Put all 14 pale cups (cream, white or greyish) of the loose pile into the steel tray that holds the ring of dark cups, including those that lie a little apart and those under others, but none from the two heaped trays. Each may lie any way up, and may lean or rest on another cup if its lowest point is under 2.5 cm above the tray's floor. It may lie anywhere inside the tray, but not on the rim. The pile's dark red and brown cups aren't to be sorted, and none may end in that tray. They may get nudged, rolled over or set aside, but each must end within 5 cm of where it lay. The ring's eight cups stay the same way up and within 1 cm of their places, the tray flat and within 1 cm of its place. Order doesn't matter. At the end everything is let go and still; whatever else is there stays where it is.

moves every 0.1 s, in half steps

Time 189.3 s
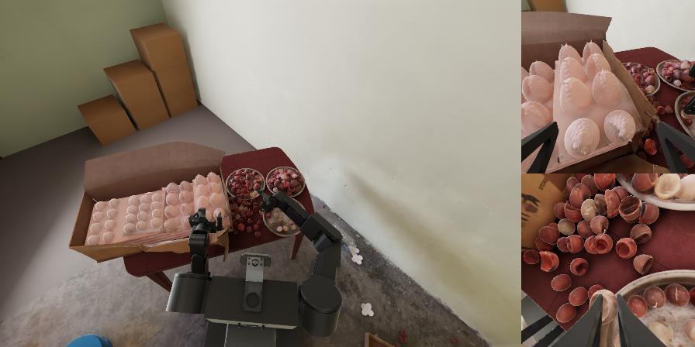C551 R504779413456589513566522572014e583731352 L440730381504536593600500495099e422780297

R571522489499510484500
R571522487497508484500
R569522487497508482500
R571520489499510482500
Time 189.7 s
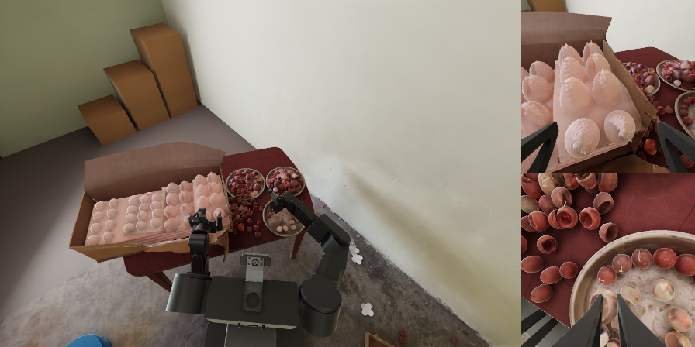C551 R519780413467593516573515566014e590729349 L440730381504536593600500495099e422780297

R569518487499508482500
R571518489499508482500
R560530492499508486500
R546536493499506488500
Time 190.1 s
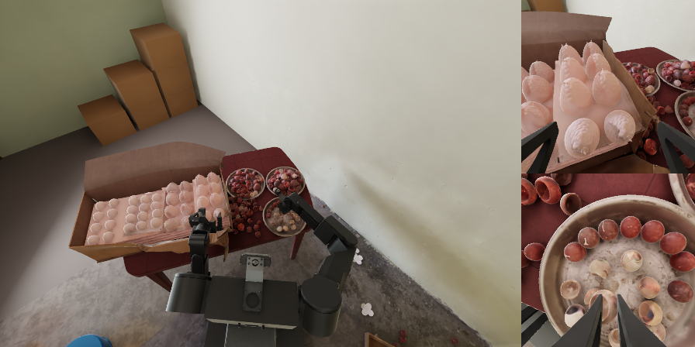C551 R531782412476596518578508561014e596728346 L440730381504536593600500495099e422780297

R533540490497504490500
R529542488495504492500
R529544488495504492500e506498496
R523548486495502492500e502500498
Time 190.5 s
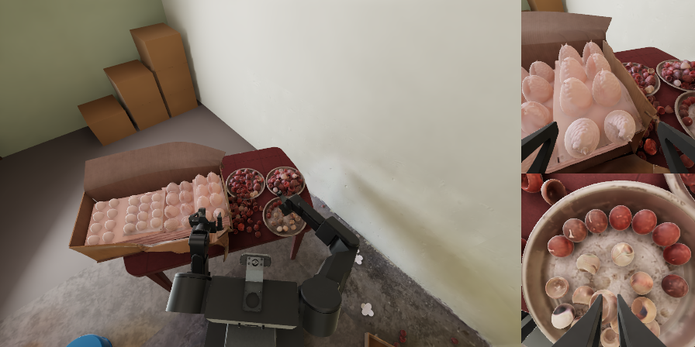C551 R536786412481596518579504561014e597727345 L440730381504536593600500495099e422780297

R517542489494502494500
R510528497
R506530496
R504532496
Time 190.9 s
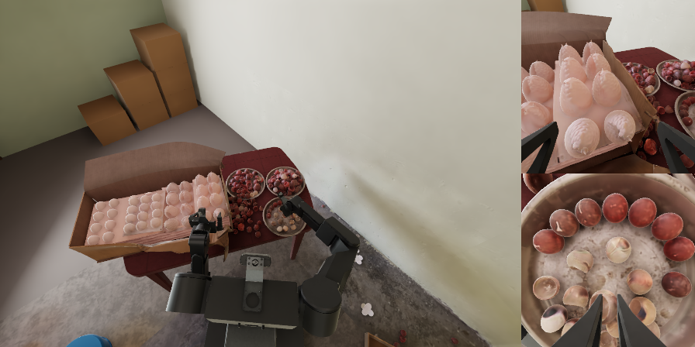C551 R537789412482597518580504560014e597727345 L440730381504536593600500495099e422780297

R501536492
R499534490
R499532486
R499530486
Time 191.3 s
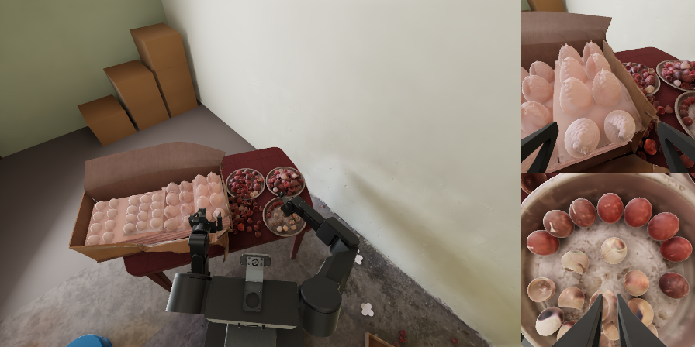C551 R538789413482597519581504559014e597727345 L440730381504536593600500495099e422780297

R497528486
R497528486
R497528486
R497522490
R494510496
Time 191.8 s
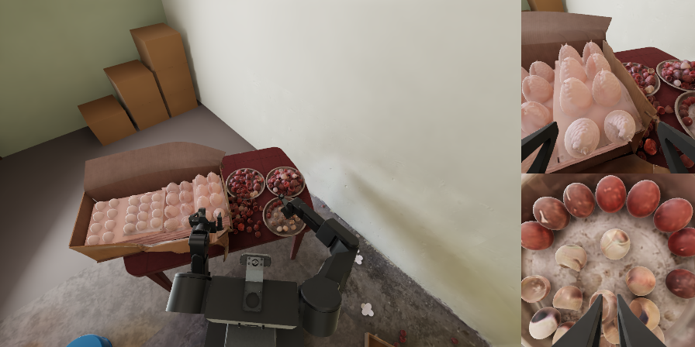C551 R539793411483597517581504559014e597728344 L440730381504536593600500495099e422780297

R492502501
R492500501
hold
hold
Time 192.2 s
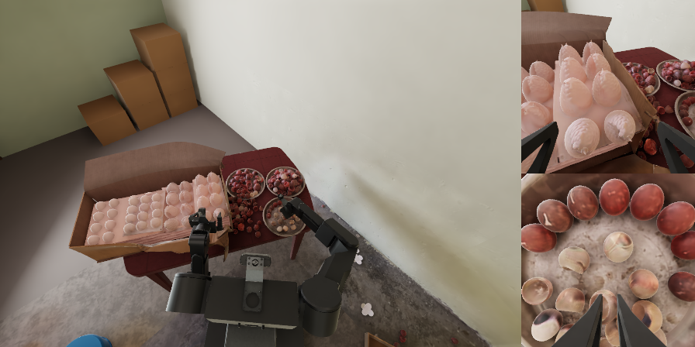C551 R538793411483597517581504559014e596728345 L440730381504536593600500495099e422780297

hold
R500502500500500500514
R500502500500500500509
hold
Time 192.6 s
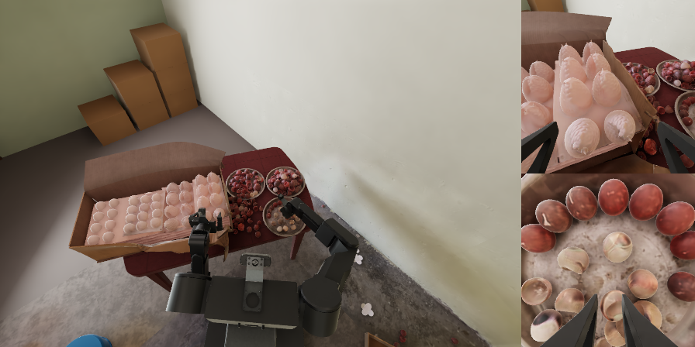C551 R538793411483597517581504559024e596729345 L440730381504536593600500495099e422780297

hold
hold
hold
R504470496
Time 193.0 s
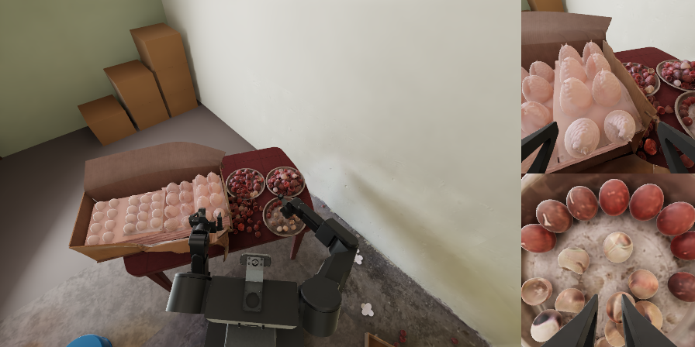C551 R538793411483597516581504559024e596728345 L440730381504536593600500495099e422780297

R509438491
R476438498500498504500
R449446512502500506500
R431458515500500506500
